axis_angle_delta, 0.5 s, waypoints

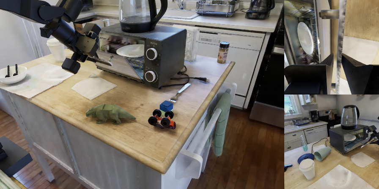R 408 -39 148, 64 -6 -76, -76 6 -65, 14. Camera -68 -550 405, 71 46 -53, 52 -85 -4

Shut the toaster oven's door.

position: 2.5 -0.2 2.1; rotation: 1.00 -0.05 0.01 0.2; gripper: 2.0
